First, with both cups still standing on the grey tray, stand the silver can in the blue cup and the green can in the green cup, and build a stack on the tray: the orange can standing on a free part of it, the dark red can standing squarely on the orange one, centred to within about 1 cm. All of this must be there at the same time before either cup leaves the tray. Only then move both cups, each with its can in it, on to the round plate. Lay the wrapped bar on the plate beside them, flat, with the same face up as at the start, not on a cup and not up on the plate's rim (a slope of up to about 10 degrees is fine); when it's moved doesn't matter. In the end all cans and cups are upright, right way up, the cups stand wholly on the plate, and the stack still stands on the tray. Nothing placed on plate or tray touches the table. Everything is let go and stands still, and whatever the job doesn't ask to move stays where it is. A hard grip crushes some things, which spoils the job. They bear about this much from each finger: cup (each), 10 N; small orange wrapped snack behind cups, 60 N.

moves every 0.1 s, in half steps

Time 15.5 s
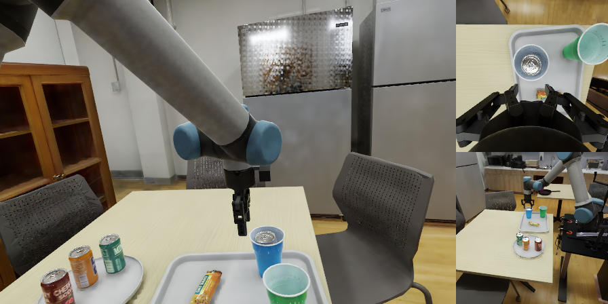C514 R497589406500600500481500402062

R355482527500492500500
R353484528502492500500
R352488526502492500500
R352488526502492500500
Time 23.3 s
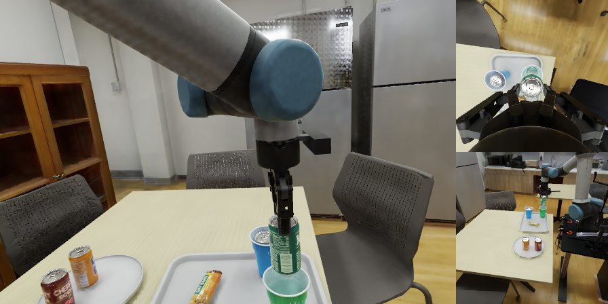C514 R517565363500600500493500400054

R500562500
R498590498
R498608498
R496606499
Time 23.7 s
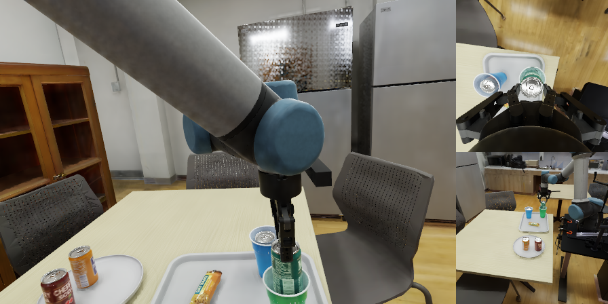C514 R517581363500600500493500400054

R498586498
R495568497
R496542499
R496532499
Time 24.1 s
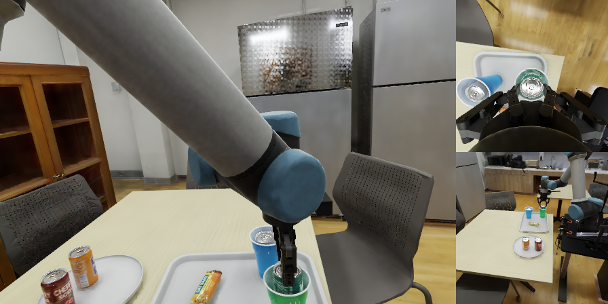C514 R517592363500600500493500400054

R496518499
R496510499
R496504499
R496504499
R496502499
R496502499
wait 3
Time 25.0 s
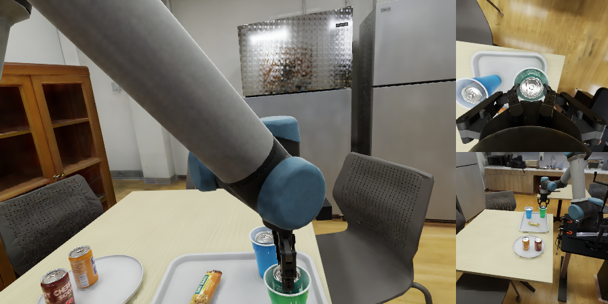C514 R517593363500600500493500400054

R498500500500500500514
R498498500500500500509
R489490504500500500509
R479480509500500500505
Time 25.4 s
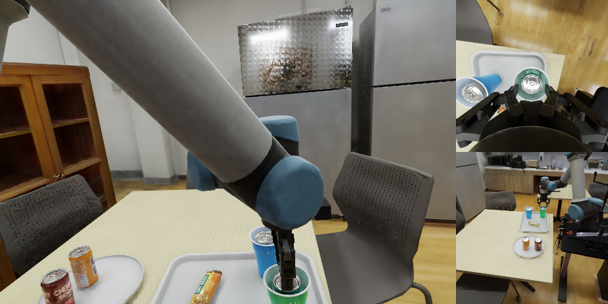C514 R516593363500600500493500400063

R440474523
R407472534
R369476549
R360478553
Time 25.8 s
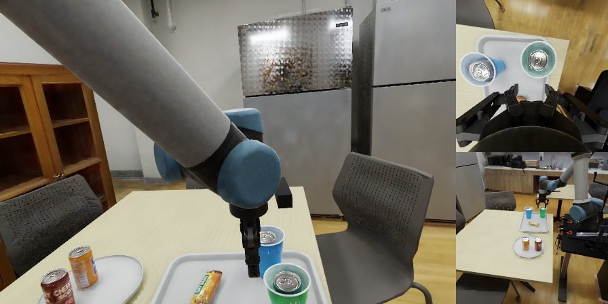C514 R499589370500600500493500400062

R350484555500502500500
R352486555
R350490555
R353490557
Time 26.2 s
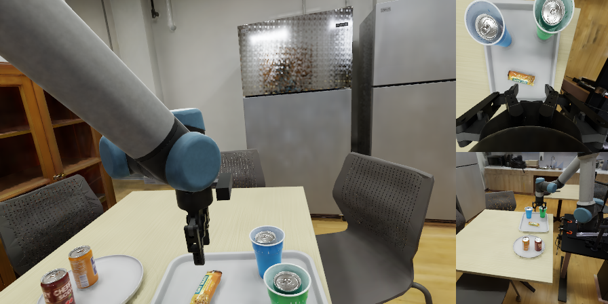C514 R472587380500600500492500400062

R350492555
R350494555500502500500
R350496553
R350496555
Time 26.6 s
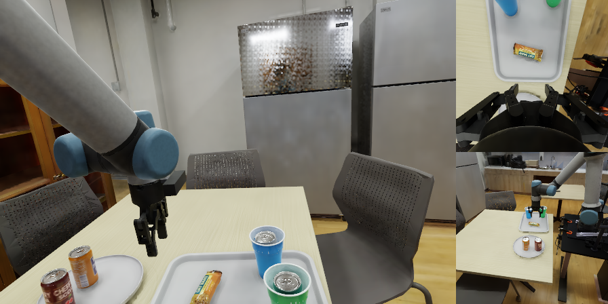C514 R444586390500600500491500400062

R350496555
R351498557
R350500555
R351500557500502500500
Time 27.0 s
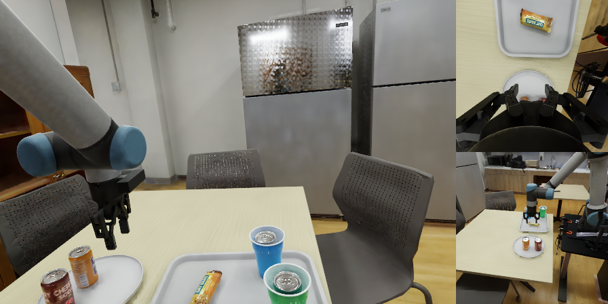C514 R417585400500600500491500400062

R354504554
R358506553
R377512545
R396514539
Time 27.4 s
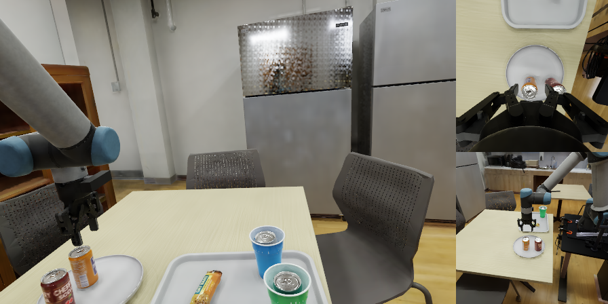C514 R393587409500600500490500400062

R434516525
R458518515
R485512505
R493506504
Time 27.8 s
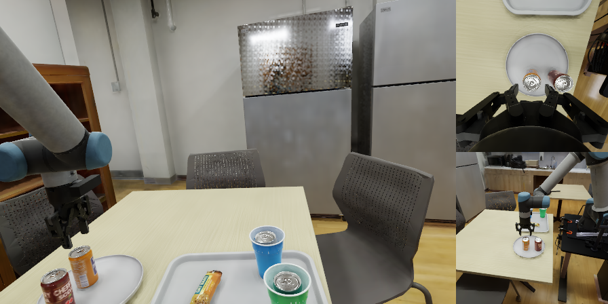C514 R386589411500600500490500400062

hold
hold
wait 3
R500514500500500500513
R500528500500500500513
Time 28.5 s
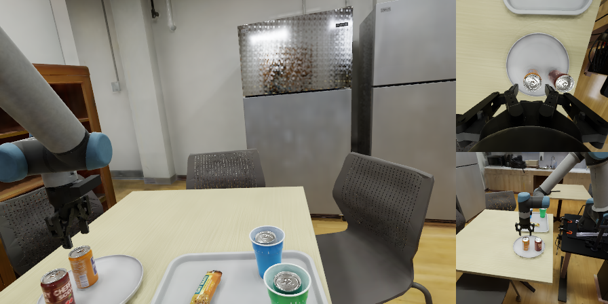C514 R386590411500600500490500400068

R500554498500500500513
R497568497
R499562494
R499542496
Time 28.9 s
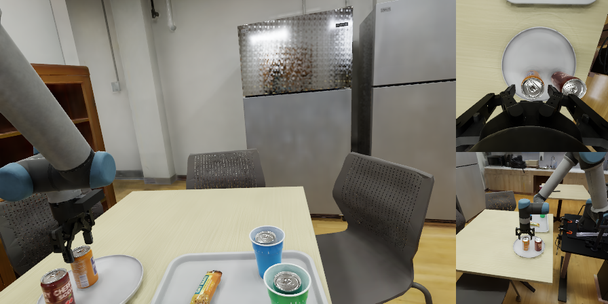C514 R386600411500600500490500400075

R499520496
R499510496
R501502496
R501502496
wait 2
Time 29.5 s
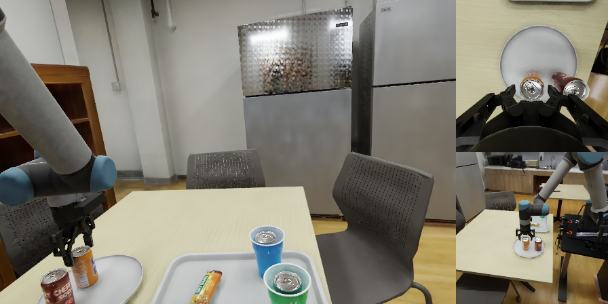C514 R385602411500600500490500400075

hold
hold
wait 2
R500498502500500500460
R500498502500500500460
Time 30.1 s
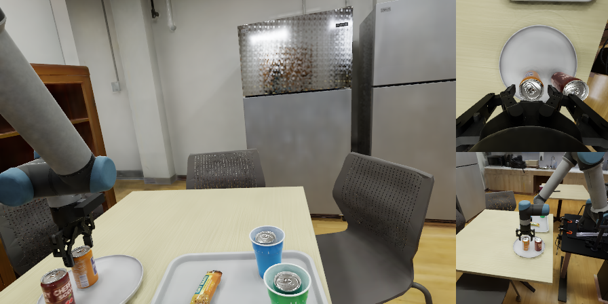C514 R385602411500600500490500400068

R500498502500500500460
R500496500500500500460
R502486500500500500460
R504474499500500500460
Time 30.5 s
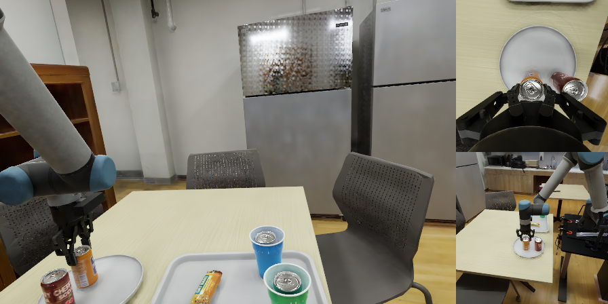C514 R386601411500600500490500400054

R528450490500502500460
R551432481
R590432462
R612446451
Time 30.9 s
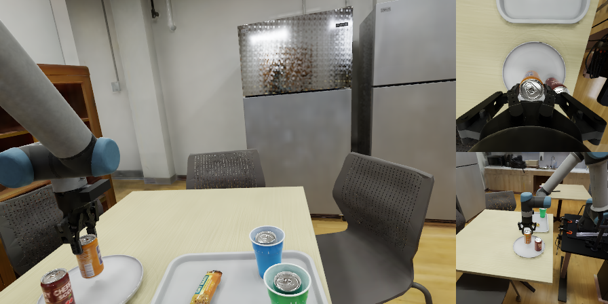C514 R396591406500600500490500401054

R631466443502502500490
R631478443
R633490443500504500490
R633494443
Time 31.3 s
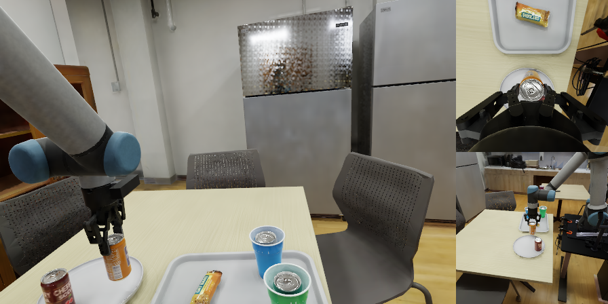C514 R420588395500600500488500401054

R635498442
R632502441502502500490
R634504440
R632506441500504498490
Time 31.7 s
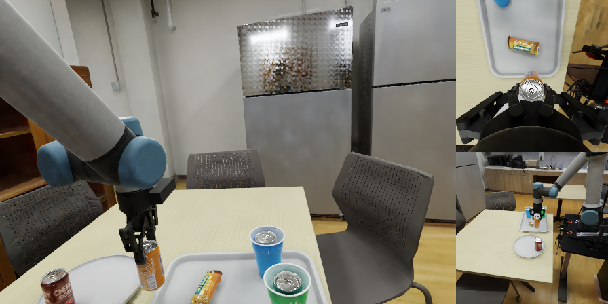C514 R445588384500600500487500401054

R635508442
R633510443500504500490
R629512443
R623514443
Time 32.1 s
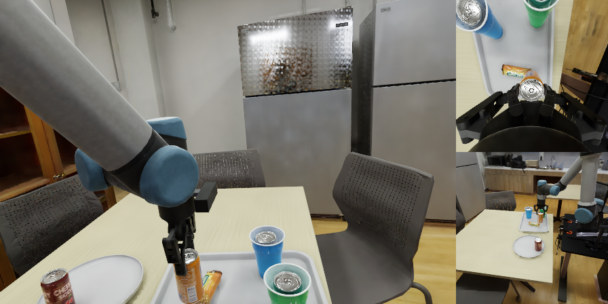C514 R469590374500600500485500401054

R600516454
R586516463
R555516478
R536516486
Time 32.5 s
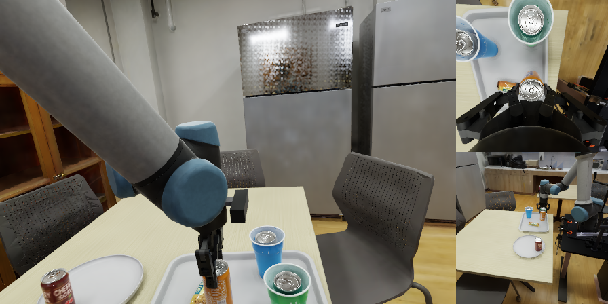C514 R482593368499600500485500401054

R513510495
R508506498
hold
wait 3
R502510502
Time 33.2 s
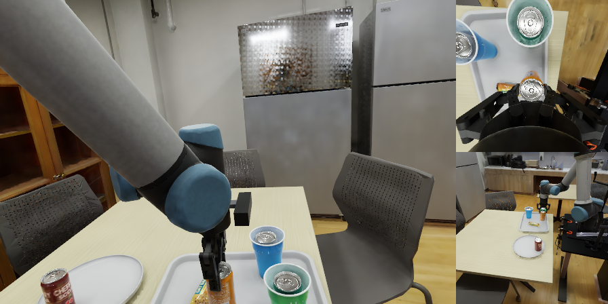C514 R483594367499600500485500401054

R502522500
R502534500
R500538500
R498532500
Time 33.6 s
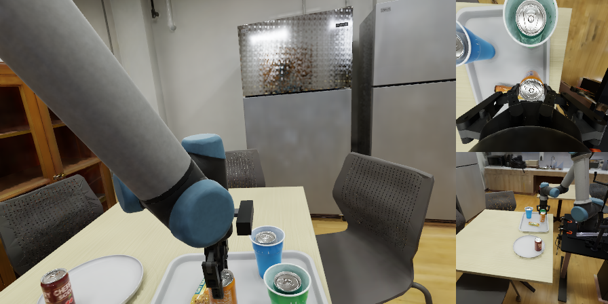C514 R484599368500600500485500401054

R498526498
R498514498
R498508498
R496502499
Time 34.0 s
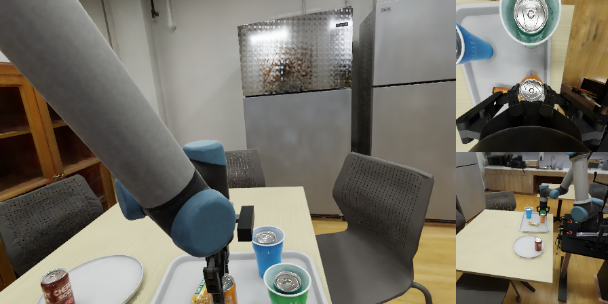C514 R484602367500600500485500401054

hold
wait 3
R498500498500502500524
R500498500500502500524
R494486501500500500524
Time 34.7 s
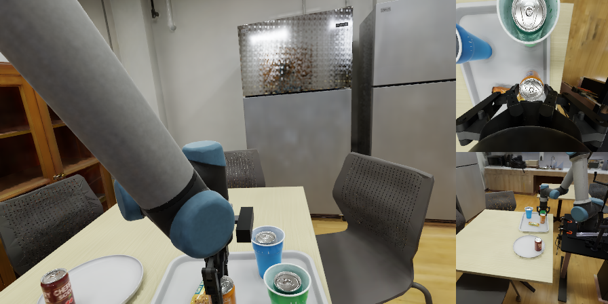C514 R484602367499600500484500401065

R488474503500500500519
R451460511500500498508
R420454517
R380456524
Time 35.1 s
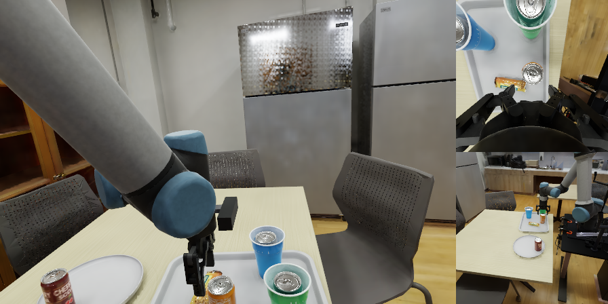C514 R474595369500600500484500401078

R366462525
R353470528
R353474530
R351480528
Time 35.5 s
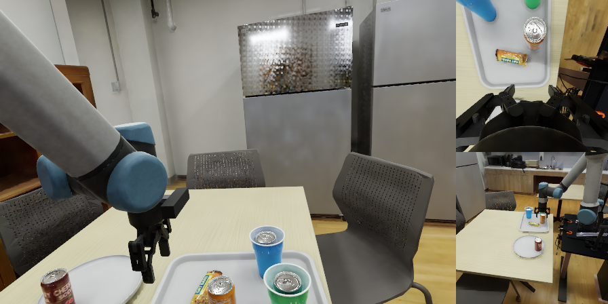C514 R448590375500600500484500401078

R351482528500498500500
R351484528
R351486528
R353488530
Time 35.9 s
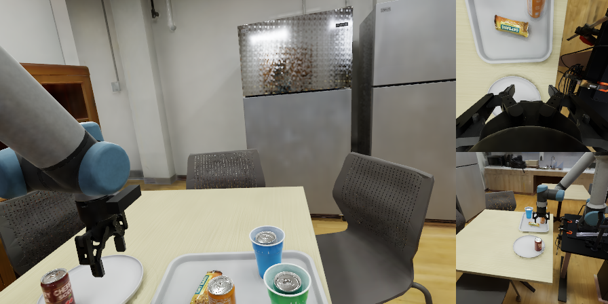C514 R420588379500600499485499401078

R351488530
R355492529
R359496529
R382502523
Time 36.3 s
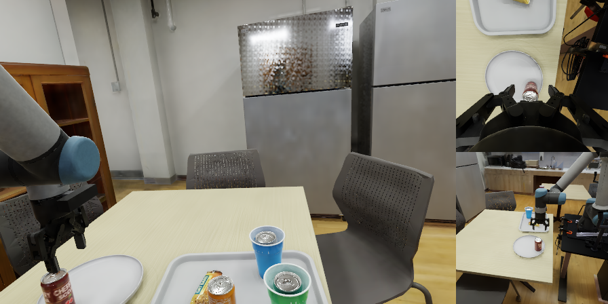C514 R394587385500600500485500401078

R402506521
R439512513
R461516510
R485510505
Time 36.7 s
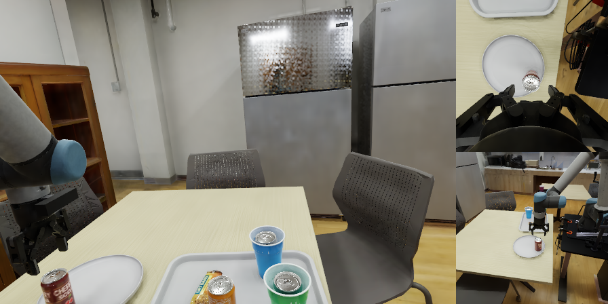C514 R383589387500600499485499401078

R493504504
hold
hold
R498512502
R498526502
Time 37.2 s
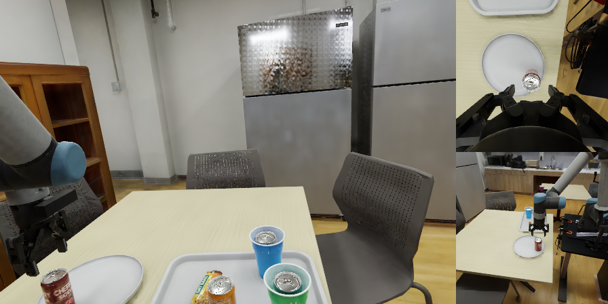C514 R383590387500600500485500401078

R500552502
R500566500
R500560498
R500542498
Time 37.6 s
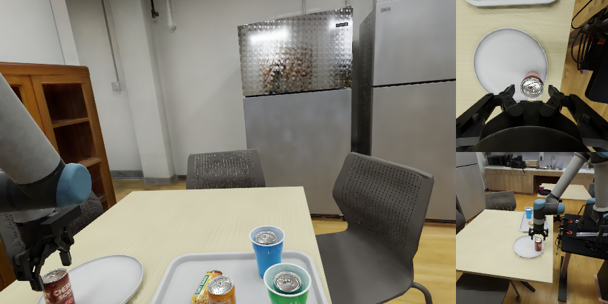C514 R383600387500600500485500401078

R500520498
R500510498
hold
hold
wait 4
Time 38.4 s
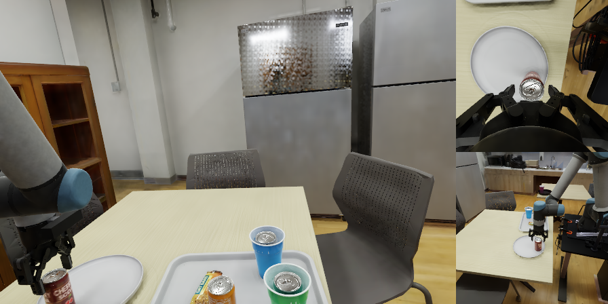C514 R383602387500600500485500401078

R500500500500498500460
R500498500500498500460
R500498500500500500460
R500498500500500500460
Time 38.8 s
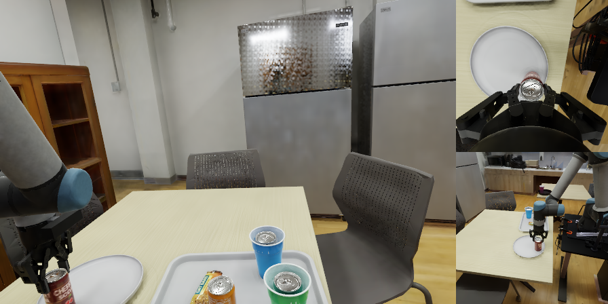C514 R383602387500600499486499401054

R502484500502500500460
R504472499502500500460
R530440498500506500460
R554420496500512500490
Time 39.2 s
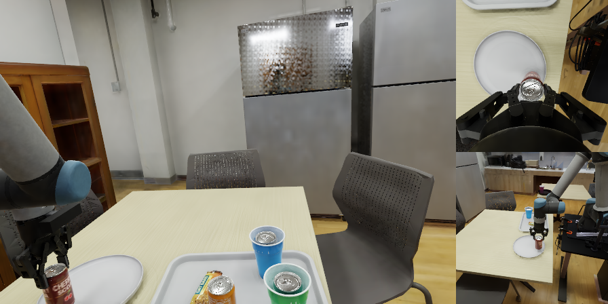C514 R385596386500600499484499401054

R595408494502520500490
R619416491502522500490
R640432486502526500490
R644444485500526500490
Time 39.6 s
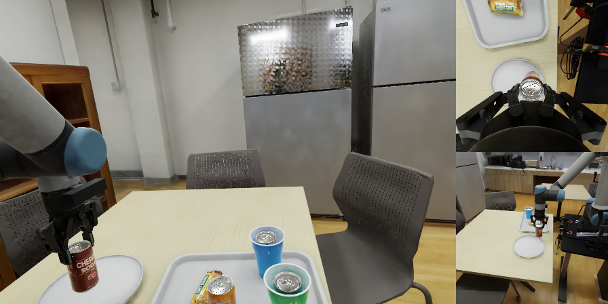C514 R407582384500600500470500405054

R648456484502530500490
R650460484500530500490
R652466483502530500490
R652468483500530500490
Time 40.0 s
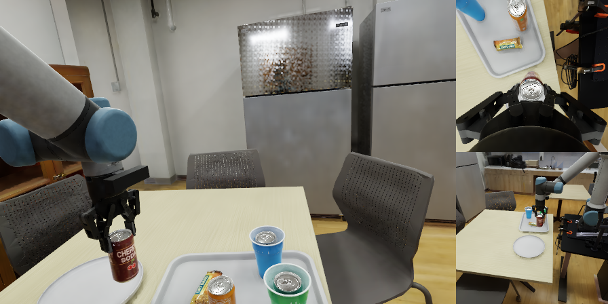C514 R433576381500600499453499412054

R652470483502528500490
R654468483502528500490
R651470480502524500490
R646472476502524500490
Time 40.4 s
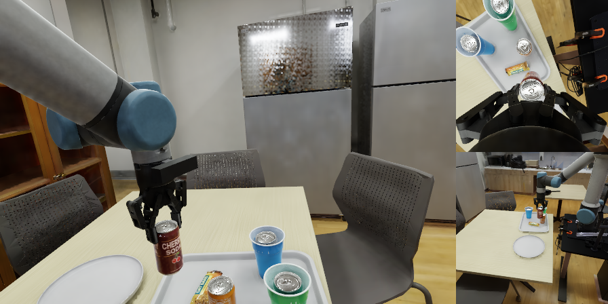C514 R460572377500600500439500421054

R624480475500518500490
R603486476500514498490
R568494481500506498490
R546498484
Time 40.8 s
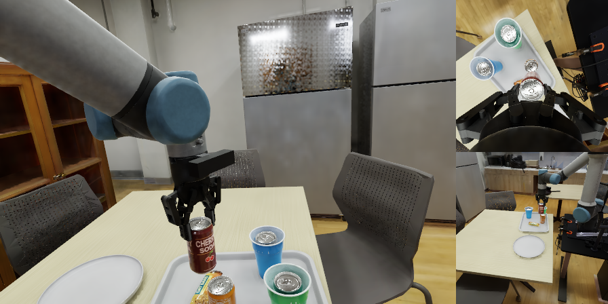C514 R477570373500600500433500426054

R523498493
R512498497
R506496501
R504496499
R504498499
R504498501
R504498501
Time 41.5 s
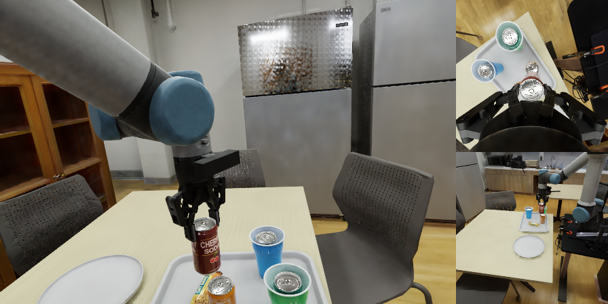C514 R478570372500600500433500426054

hold
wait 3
R510500490
R522502479
R529516471
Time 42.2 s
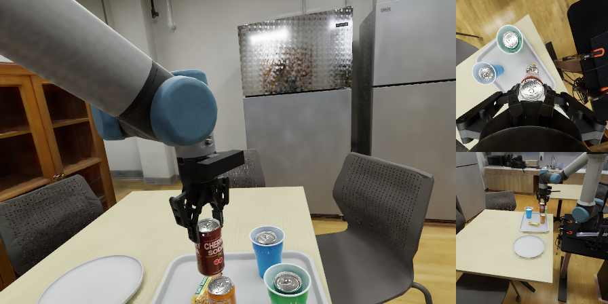C514 R481570370500600500433500426054

R528530469
R516534480
R506528490
R498516498
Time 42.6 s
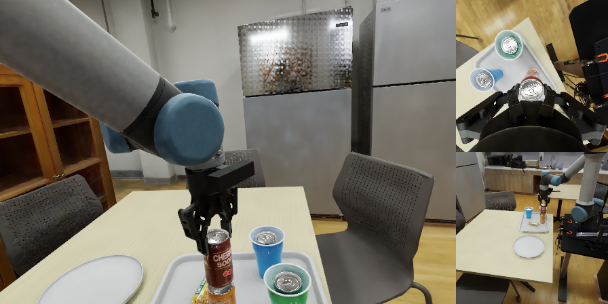C514 R484575367501600500433501426054

R496510499
R496504499
R496504499
R496504499
R496504499
hold
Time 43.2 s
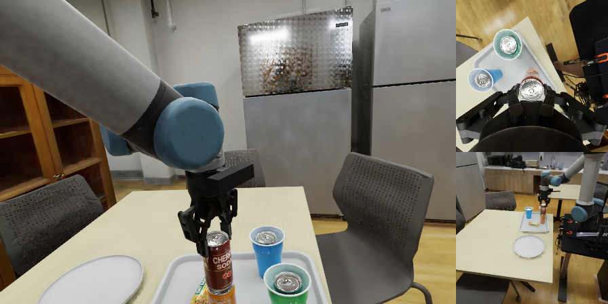C514 R484576367500600500433500426054

hold
hold
R500500500500500502531
R500498500500500500531
R500486502500502500531
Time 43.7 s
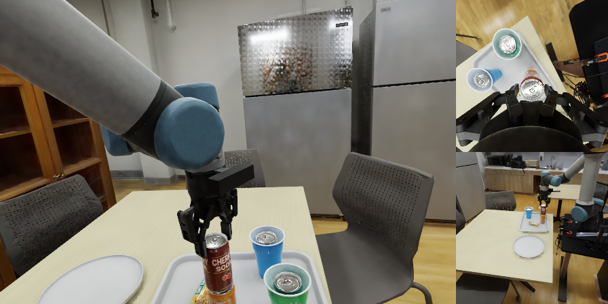C514 R484575367500600500433500426066

R500472502497502497525
R507448515492506491513
R513432530486508485500
R526450562479512478500
